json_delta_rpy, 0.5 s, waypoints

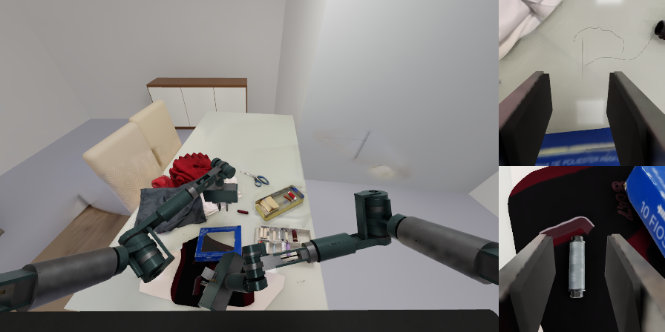R 290 140 96, 24 57 -78, 92 -38 1, 28. L 601 122 75, -1 0 -100, -4 -100 0, 30. Base. Camera 104 0 780, 76 -1 -66, 0 -100 0

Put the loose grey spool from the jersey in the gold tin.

{"right": {"position": {"x": -1.0, "y": 9.1, "z": -52.8}, "rotation": {"roll": 0.0, "pitch": 0.2, "yaw": 0.2}, "grip": 0.38}, "left": {"position": {"x": 0.1, "y": 0.2, "z": 0.2}, "rotation": {"roll": 0.0, "pitch": -0.1, "yaw": 0.0}}, "base": {"forward": -0.1, "left": 0.0, "turn_left": 0.0}}
